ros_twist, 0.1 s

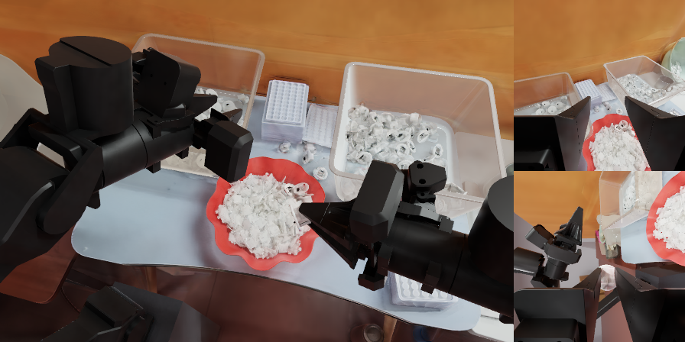R 174 60 294, 23 93 -30, -4 -30 -95, 15. L 289 201 305, 82 -39 -41, -39 -92 8, 41. Camera 27 82 636, 48 13 -87, 26 -97 -1

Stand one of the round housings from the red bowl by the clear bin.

right_twist: {linear: {x: 0.000, y: 0.000, z: 0.000}, angular: {x: 0.00, y: 0.00, z: 0.00}}
right_gripper: {position: 0.012}
left_twist: {linear: {x: -0.260, y: -0.175, z: 0.034}, angular: {x: -0.38, y: -0.55, z: -1.04}}
left_gripper: {position: 0.041}
